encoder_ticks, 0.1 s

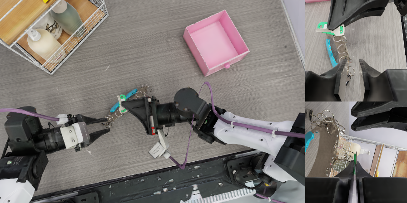R joints 45 97 33 49 -38 -105, 256 58 146, 11 97 -21, -7 22 97, 4. L joints -8 67 30 -13 67 49, 217 128 139, 12 -95 -30, -99 -11 -3, 20. Camera 141 5 764, 18 -4 -98, -22 -98 0
2559,3155,2422,2604,1619,848,4,1958,2811,2393,1902,2811,2604,20

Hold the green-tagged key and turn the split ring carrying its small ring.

2534,3166,2505,2511,1587,832,0,1975,2736,2361,1897,2807,2534,20
